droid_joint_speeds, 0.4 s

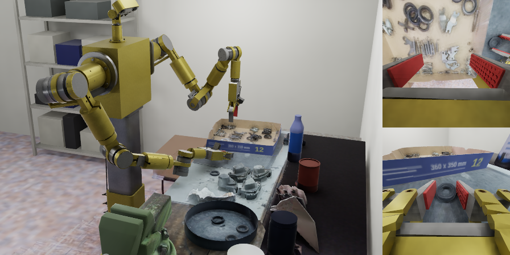R joints -78 112 -144 46 -96 13 -91, 429 253 15, 29 90 -33, 95 -31 0, 39. L joints -122 -83 108 -116 -26 143 -34, 405 439 132, -1 0 -100, 2 -100 0, 83. Camera 947 -1674 879, -32 88 -34, 94 34 0

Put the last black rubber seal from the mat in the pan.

[0.08, -0.10, -0.19, 0.10, -0.07, -0.08, 0.31, 0.53, 0.00, 0.00, 0.00, 0.00, 0.00, 0.00, 0.00, 0.00]
